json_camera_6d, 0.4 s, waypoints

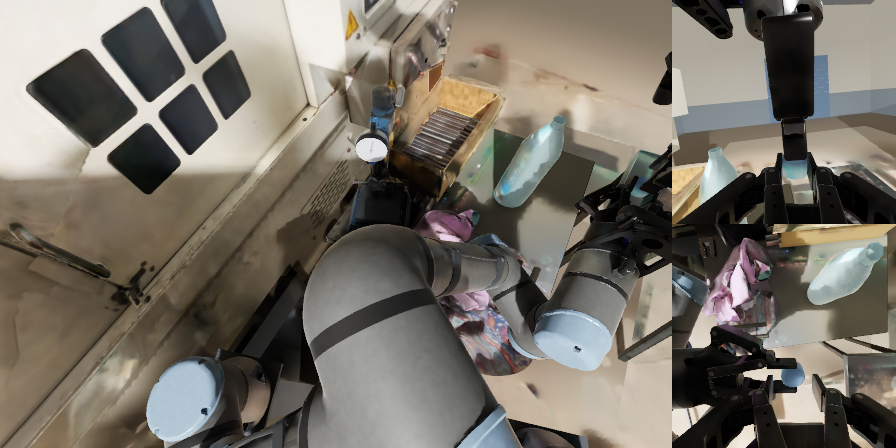R 502 -75 471, 11 49 87, 64 -70 31, 49. L 502 -58 493, 64 -70 32, 77 55 -32, 30. Camera 748, -11 -49 -86
{"right": {"position": [0.502, -0.075, 0.471], "rotation": [-0.759, -0.520, 0.393, 0.642, -0.701, 0.311], "gripper": 0.049}, "left": {"position": [0.502, -0.058, 0.493], "rotation": [-0.049, -0.447, -0.893, 0.768, 0.555, -0.320], "gripper": 0.030}}

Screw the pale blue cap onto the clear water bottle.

{"right": {"position": [0.503, -0.073, 0.475], "rotation": [-0.759, -0.520, 0.392, 0.641, -0.702, 0.311], "gripper": 0.048}, "left": {"position": [0.502, -0.057, 0.495], "rotation": [-0.115, -0.492, -0.863, 0.761, 0.515, -0.394], "gripper": 0.005}}
